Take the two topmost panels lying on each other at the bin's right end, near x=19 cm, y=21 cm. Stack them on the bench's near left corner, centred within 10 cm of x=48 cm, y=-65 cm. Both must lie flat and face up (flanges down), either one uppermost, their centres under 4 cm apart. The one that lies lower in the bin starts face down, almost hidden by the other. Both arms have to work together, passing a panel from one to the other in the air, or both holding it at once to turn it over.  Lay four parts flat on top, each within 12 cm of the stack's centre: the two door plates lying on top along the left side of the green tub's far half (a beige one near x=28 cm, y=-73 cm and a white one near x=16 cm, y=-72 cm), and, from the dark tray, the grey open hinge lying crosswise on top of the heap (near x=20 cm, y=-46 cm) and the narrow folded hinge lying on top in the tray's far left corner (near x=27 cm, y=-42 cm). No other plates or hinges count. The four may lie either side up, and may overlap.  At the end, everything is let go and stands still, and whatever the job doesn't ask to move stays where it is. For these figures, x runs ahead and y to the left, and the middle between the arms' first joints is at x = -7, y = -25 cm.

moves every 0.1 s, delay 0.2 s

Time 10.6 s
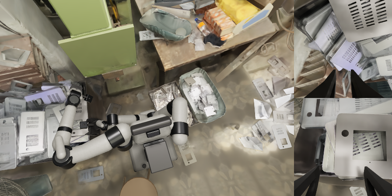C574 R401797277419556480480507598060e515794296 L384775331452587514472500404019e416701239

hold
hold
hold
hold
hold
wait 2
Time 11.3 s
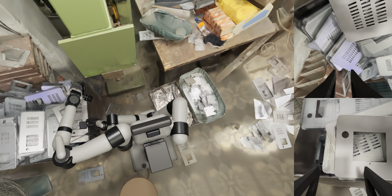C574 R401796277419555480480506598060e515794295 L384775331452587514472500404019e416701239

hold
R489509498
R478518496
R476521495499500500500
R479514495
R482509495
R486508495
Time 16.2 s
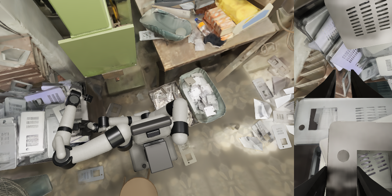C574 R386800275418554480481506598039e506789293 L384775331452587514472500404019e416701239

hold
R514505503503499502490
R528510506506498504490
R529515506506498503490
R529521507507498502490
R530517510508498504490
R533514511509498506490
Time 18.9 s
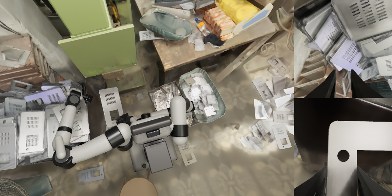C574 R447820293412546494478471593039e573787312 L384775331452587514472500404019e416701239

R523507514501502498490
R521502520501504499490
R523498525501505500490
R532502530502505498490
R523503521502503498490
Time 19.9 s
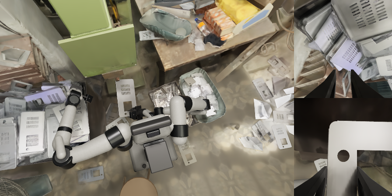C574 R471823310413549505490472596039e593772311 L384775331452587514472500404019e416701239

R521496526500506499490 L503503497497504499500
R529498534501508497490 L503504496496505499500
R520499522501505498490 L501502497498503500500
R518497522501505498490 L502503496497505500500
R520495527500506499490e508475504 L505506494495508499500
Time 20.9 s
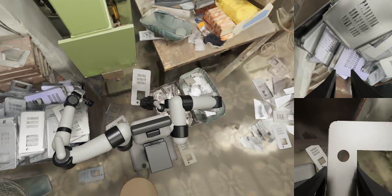C574 R491823330419556518506477597039e603752312 L387779327456589511457490411019e416701238

R517494525501505499490 L504505498496507499500
R517495524500505498490 L504505497496507499500
R521497529499508497490e501480503 L505507496495509498500
R526495538500510496490 L508509495494510498500
R518495527501506497490 L505506498496507499500
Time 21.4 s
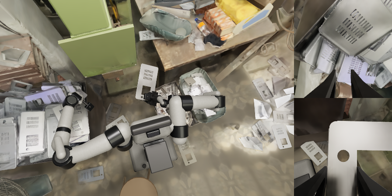C574 R501822343425560526519482596039e605745311 L390782323460592507443481420019e416701239

R517496524499506498490 L505505498496507499500
R520495532499508498490 L506507496494509498500
R524494539500510496490 L508509494493511497500
R517496526500506497490 L505506498496507498500
R516496525499506497490 L505505498496506499500
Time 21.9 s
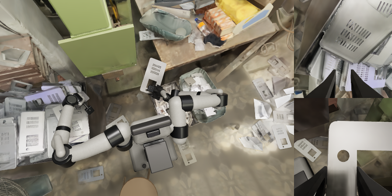C574 R509821354431564534531484594039e605740312 L392785320463593503433475430019e415702240

R520496532498509497490 L506507496494509499500
R525494540499511496490 L507510494493511498500
R517494527500507497490 L504506497496507498500
R516495526499507497490 L505506497496506498500
R519495533498510497490 L506507496494509498500
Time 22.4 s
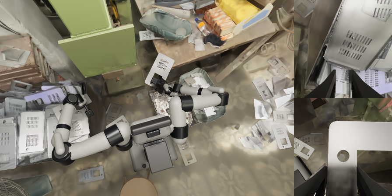C574 R517821366439568540544487589039e605737313 L395789317465594499423471443019e414703243

R523493542499512496490 L508511494493511498500
R513492528501507498490 L505507498496507499500
R511493527500507499490 L506508497496507498500
R516495533498510498490 L507510494494509498500
R520492542498513497490 L507513493493511498500
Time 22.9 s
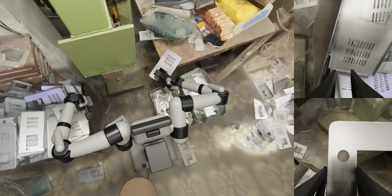C574 R525821378448573544557491582039e604736315 L397793315467594494415468458019e413705246

R518491541499513497490 L505518493493510497500
R516492540498512498490 L504524492493510497500
R515493538498512498490 L503524492493509498500
R515493539498512499490 L503517495496505498500
R512494536498511500490 L501511497
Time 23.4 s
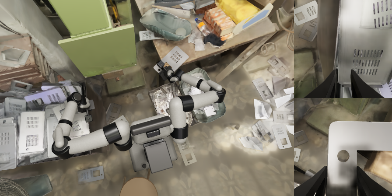C574 R533821393461579548572494570039e602739319 L399800311468594489409466475019e411707249

R511495532499510499490 L500507498
R509494526500508499490 L500506499
R505493517501504500490 L500505499
R506494515501503500490 L500504500
R507496516501504500490 L501504500
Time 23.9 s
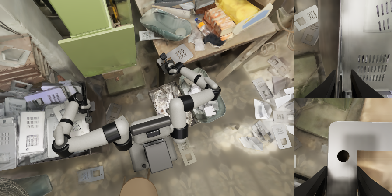C574 R537822405469582549582496558039e597743324 L399804310468594488408466479019e410709251

R507496517501504500490 L501504500
R505496514501503500490 L501504500
R505496513 L501504500
R506495512501503500490 L501504500
R505494510 L502503500
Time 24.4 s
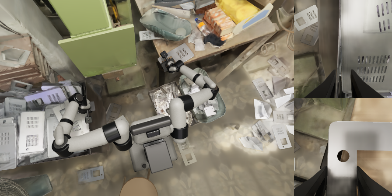C574 R539823410471582549584497554039e595745326 L398805310468594488408466479019e410709251

R505495510 L502503500
R505497510 L502503500
R505498509 L502502500
R504497507
R504496506
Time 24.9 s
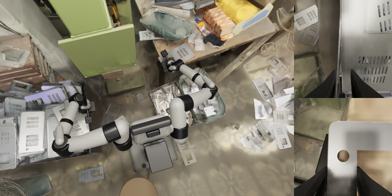C574 R540824412473582550585497552039e594747327 L398805310469594488408467479019e410709251

R504496505
R504496505
R504496505
R504496505
R503496503
R502498502
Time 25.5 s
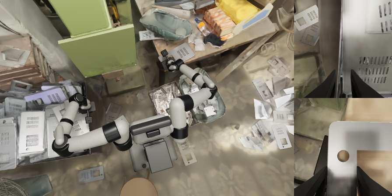C574 R540824413472582550585497552039e594747327 L399806310469594488408467479019e410710251

R501498501
R501498501
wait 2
R501499500500500500523 L496515497
R501499500500500500523 L492528495499500501500
R501499500500500500522 L494526492
R501496495499500500505 L497522495
R502493493 L494519498
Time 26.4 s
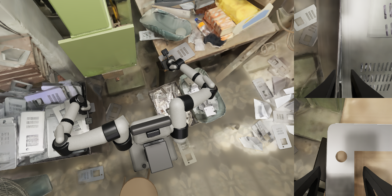C574 R541823414472581551586497551058e594746327 L397812309468594487408466479019e409712253

R502492493 L494516497
R503492493 L498509498
R503492491 L499504500
R504493491 L498502500
R504496492 L498502500
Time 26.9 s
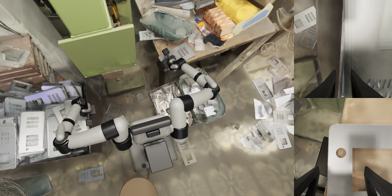C574 R542818412472581551586497552061e596743326 L395819308468594487408466479019e408715255

R503498493 L498501500
R501498493 L498501500
R500498494 L498501500
R500499494 L498501500
R501499494 L498501500
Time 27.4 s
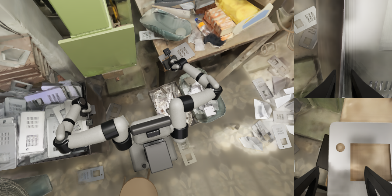C574 R543814410472581551586497552061e598739324 L395820308468594487408466479019e408715255

R501499494 L498500500
R501500495e499492500 L498500500
R500502496e499494500 L498500500
L498500500
L498500500
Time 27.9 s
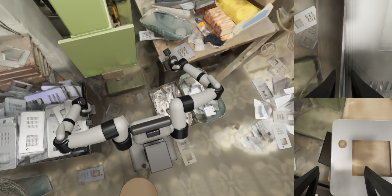C574 R543814408472582550585497553061e599737323 L395820308469594487408466479020e408715255

hold
hold
hold
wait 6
L498500500500500501481
L498500500500500501481
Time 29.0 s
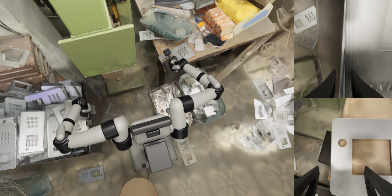C574 R544814408472582550585497552061e599737323 L395820308469594487408466479020e408715255

L496499499500500502490
L496498499500500502492
L497498500500500502492
L497498500500500502492
L499491501
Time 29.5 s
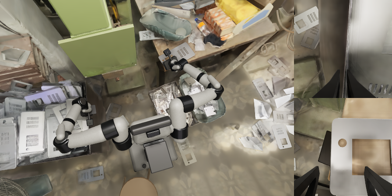C574 R544814408472582551585497552061e599737323 L396821308470595487408468479009e407716255

L501483501
L504471501
L507459501
L500500500500500500492
hold
L499506501
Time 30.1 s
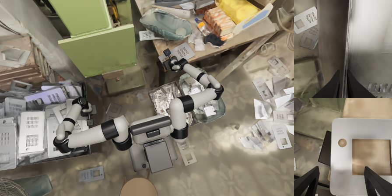C574 R544814408472582551585497552061e599737323 L396821308469594487408467480009e407716255

L499506501
L499504500
L499503500
L499503500
L500502499
L499507499
L499507499500500500514
L498506499500500501511
L499506499500499501509
hold
L501501498
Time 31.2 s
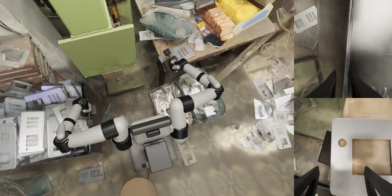C574 R544814408472582551585497552061e599737323 L396822308469594487408467480019e407716256

L501501498
L502498494499501500500
L504495489
L506495483499503500500
L505496480
L503497482499502500500
L504498483
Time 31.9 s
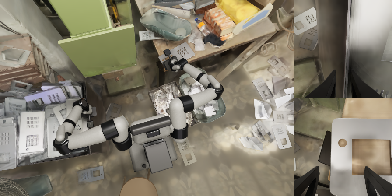C574 R544814408472582551585497552061e599737323 L396821304467594488408466482019e408714253

L504499487
L504500489498501499500
L504501490
L504501488
L504502487
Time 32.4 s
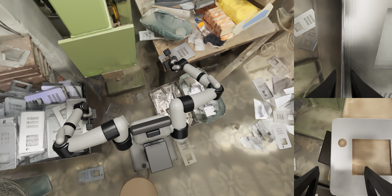C574 R544814408472582551585497552061e599737323 L396820301466593489408465484019e409712250

L505502487
L506502489498501498500
L505504489497501498500
L504506489497500498500
L504505489497500498500
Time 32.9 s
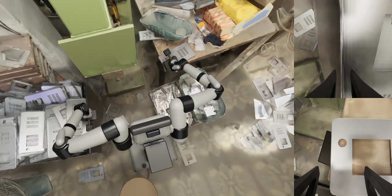C574 R544814408472582551585497552061e599737323 L396820300466593490408465485019e410712249

L504505489497500498500
L504505489497499499500
L504505489497499499500
L505505489497499498500
L505505489497499498500
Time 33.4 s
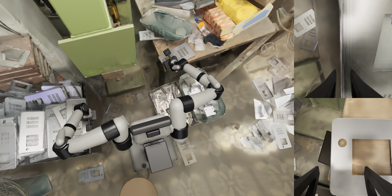C574 R544814408472582551585497552061e599737323 L396820300466594490407465486019e410712249

L504505489497499499500
L504505489497499499500
L505505489497499498500
L505505489497499498500
L505505489497499498500
L504505489497499499500
L504505489497499499500
L505505489497499498500
L507503489497499498500
L509501489497499498500
L509501487496499497500
L507501485496500497500
L507501486496500496500
L506501486496499497500
L506502488497500497500
L505502488497500497500
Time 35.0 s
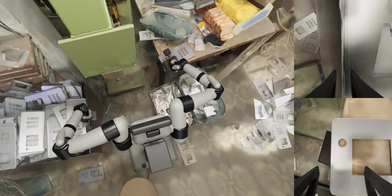C574 R544814408472582551586497552061e599737323 L397820297468594488407466486019e410711248

L505503488497499497500
L504504488497499498500
L504504489497499498500
L505504488497499498500
L504503488497499498500
L504504488497499498500
L504504489497499498500
L504504489497499498500
L504503488497499498500
L504503489497499498500
L505504489497499498500
L504504489497499498500
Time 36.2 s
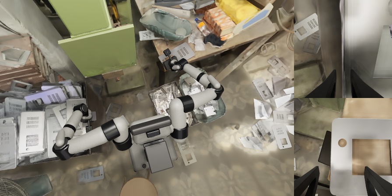C574 R544814408472582551586497552061e599737323 L397820297469594488406468486019e410711248

L504503489497499498500
L504503489497499498500
L504504489497499498500
L504503489497500498500
L505502489497499498500
L505502489497499498500
L505502489497499499500
L505502489497499499500
L505502489497499498500
L505502490497500498500
L505502491497500499500
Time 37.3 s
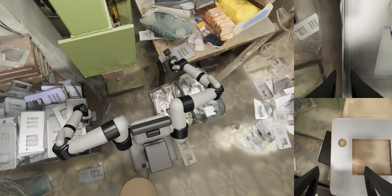C574 R544814408472582551586497552061e599737323 L397820297470595488406468486019e410711248

L504502492
L504502493
L503502493
L504502493
L504502493
